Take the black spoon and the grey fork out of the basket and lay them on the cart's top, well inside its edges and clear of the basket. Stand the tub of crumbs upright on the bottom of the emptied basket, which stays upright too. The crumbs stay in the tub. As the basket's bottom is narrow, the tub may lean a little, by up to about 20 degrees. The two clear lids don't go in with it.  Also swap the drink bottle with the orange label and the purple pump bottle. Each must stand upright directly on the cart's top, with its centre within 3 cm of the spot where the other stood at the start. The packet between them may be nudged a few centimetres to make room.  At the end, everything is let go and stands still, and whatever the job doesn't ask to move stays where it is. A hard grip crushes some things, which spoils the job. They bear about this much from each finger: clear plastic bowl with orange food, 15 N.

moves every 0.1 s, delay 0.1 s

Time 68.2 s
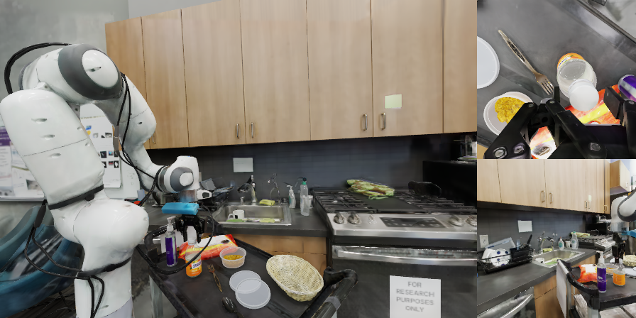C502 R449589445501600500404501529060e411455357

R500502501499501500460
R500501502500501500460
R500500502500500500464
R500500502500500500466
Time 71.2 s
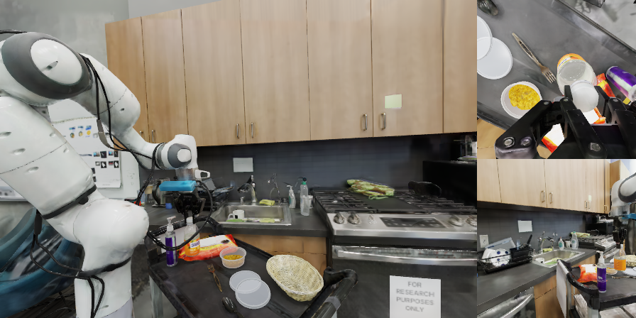C502 R448568444501600500405501531034e404458342

R499502500
hold
hold
hold
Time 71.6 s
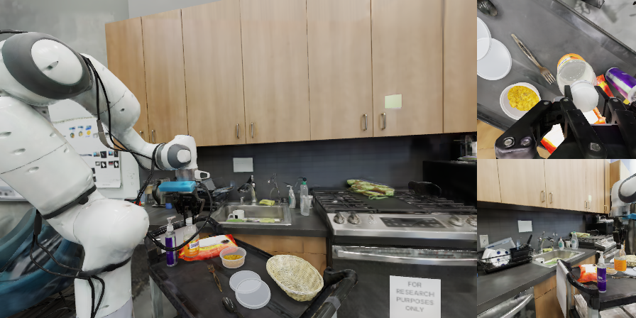C502 R448569444501600499405501531034e404458342

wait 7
R502501517500502500490
R504501531500504500490
R503501531500504500490
R503501540499505501490
R504502546498506501490
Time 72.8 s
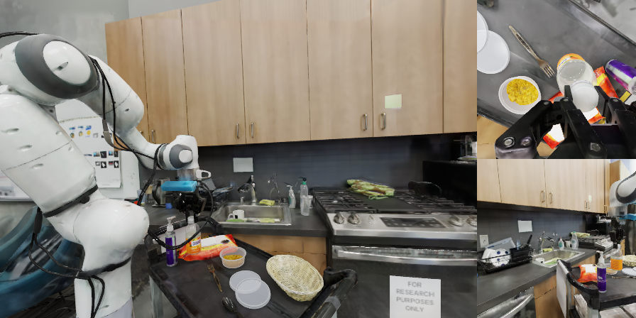C502 R449569449501600502405500532034e406457346

R504501553498508500490
R503502545498507500490
R504503547497507500490
R505503549498507501490
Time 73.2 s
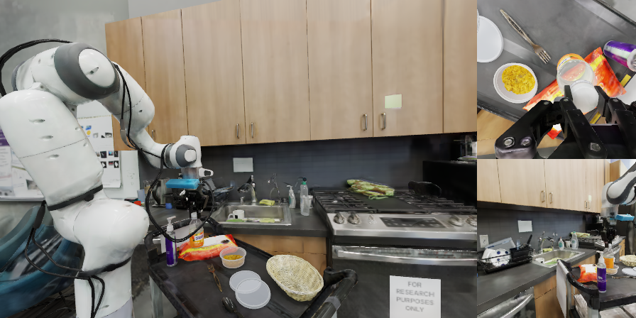C502 R450568460501600502407500537034e410455357

R506502554498508500490
R506502545498506500490
R506504546498507500490
R507504548497507500490
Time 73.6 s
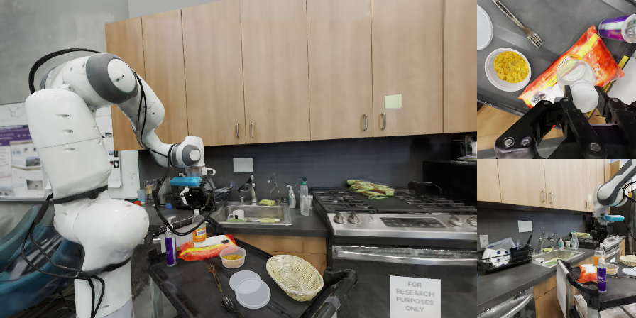C502 R450568473500600502409499541034e415455367

R508503552498508499490
R508503543497506499490
R508504544497506499490
R508504546497507499490
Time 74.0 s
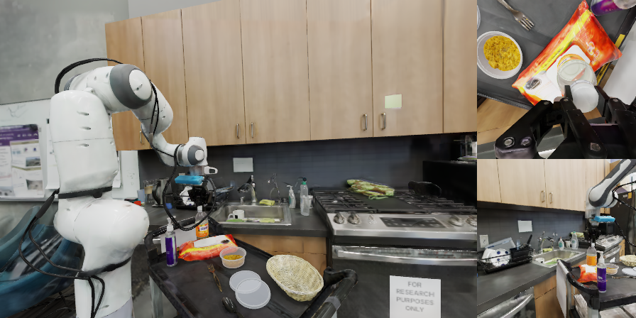C502 R451568484499600503411498546034e419455376

R508503550497508499490
R506503541496506499490
R506504542496506500490
R506504544496507500490
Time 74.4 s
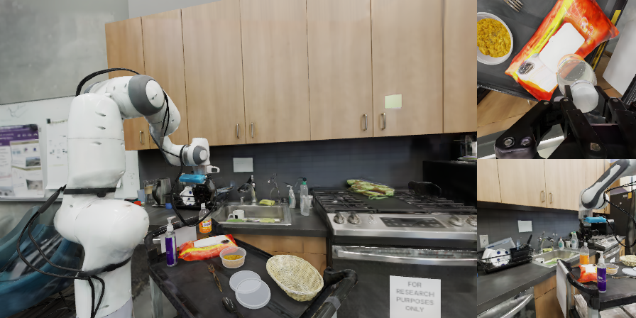C502 R453568496500600504414498551034e423458386

R506503549496508500490
R505503541496506500490
R504516537496505500490
R504528533496505499490
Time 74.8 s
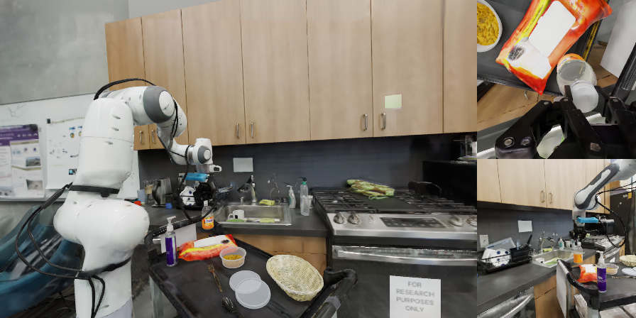C502 R455568509499600505417497555034e427462396

R503536531495505499490
R502529524496504499490
R502529518497503499490
R502527512498503499490
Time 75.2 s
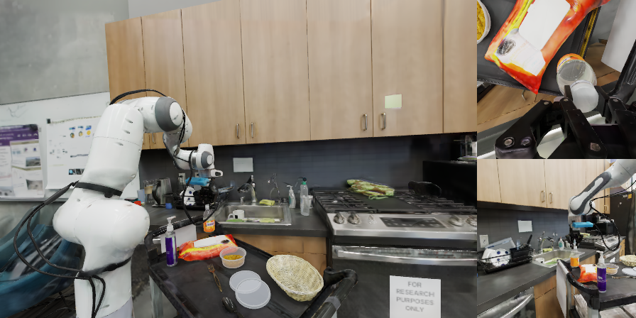C502 R455576515499600502418498558034e431467405

R502525508499502498490
R502524506499502498490
R501521504
R501518503
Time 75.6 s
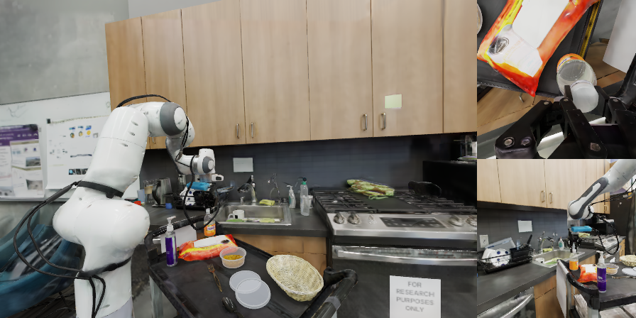C502 R456582517499600502419498558034e432469408

R501516502
R501515501
R501515501
R500518500
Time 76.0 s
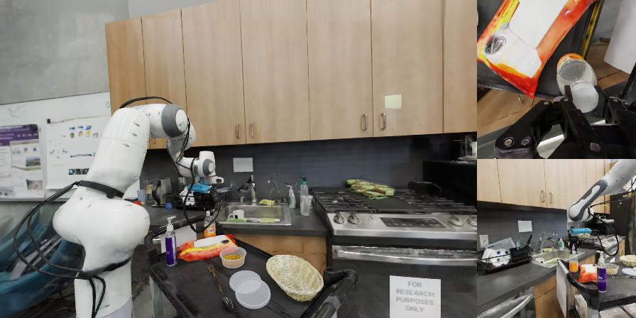C502 R456585518499600502419498558034e433470410

R500518500
R500518500
R500518500
R500518500
R500518500
R500518500
R500518499
R500518499498502499490
R499518499498502499490
R501516497497502498490
R503514495497503498490
R505516493496503497490
R507518491496503497490
R506521491496503497490
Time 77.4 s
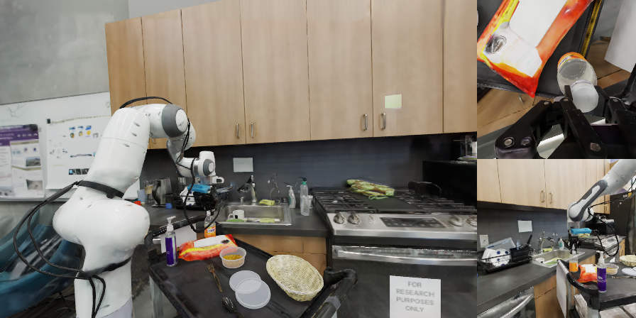C502 R456585518499600502419498559034e433470410

R506524491496502498490
R506527491496502498490
R506530491496502498490
R506532491496502498490
R505535490496502498490
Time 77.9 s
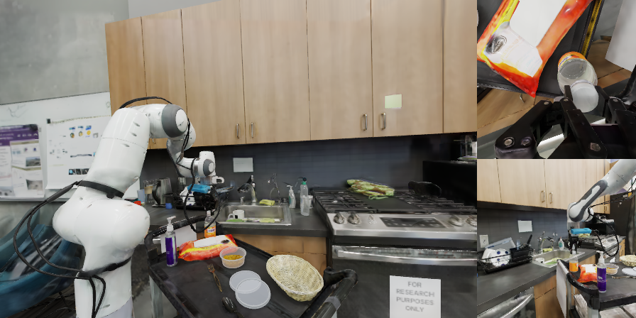C502 R457585518500600503420498560034e433470410

R504535490495502498490
R504535489495502498490
R503535489495502498490
R503535489495501498490
R503535489495501498490
R503535489495501498490
R502535489495501498490
R502535489495502498490
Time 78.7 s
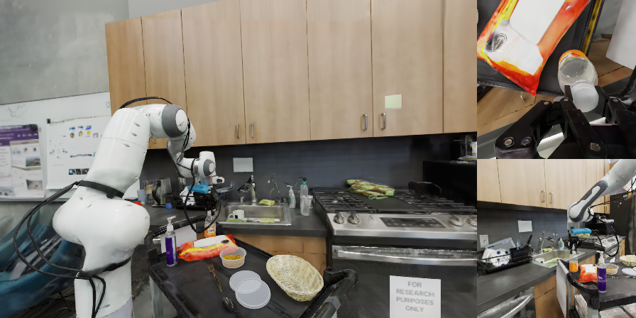C502 R457585518500600503420498560034e433470410

R502535488495502499490
R502528489495501499490
R502521489495501499490
R502514490496500500490
R502507490496500500490
R502500490496500500490
R502493491497500500490
R502494491497499500490
R501494492497499500490
R500496492497500501490
R500498492497500501490
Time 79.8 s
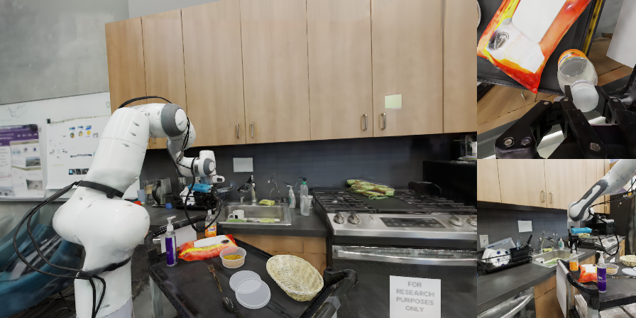C502 R458584518501600504420499560034e433470409

R500499492497500501490
R500499492497500501490
R500499494
R499499496
